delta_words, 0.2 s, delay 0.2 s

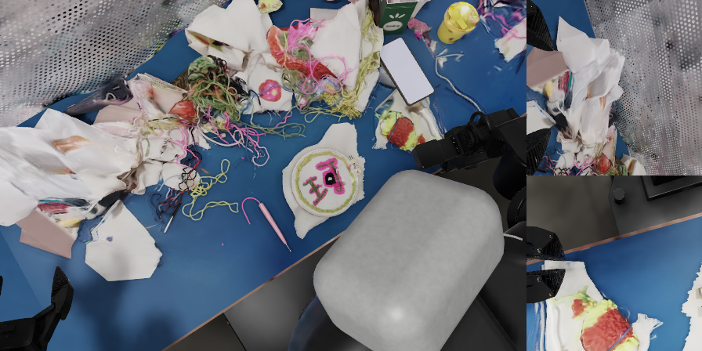R 407 1084 225, 0 100 0, -31 0 95, 9. L -404 858 -15, -16 57 80, 99 4 16, 92. Camera 1106, 0 99 17, 100 0 0

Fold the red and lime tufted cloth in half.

R right 15 up 7 near 15 ccw 14 close 9
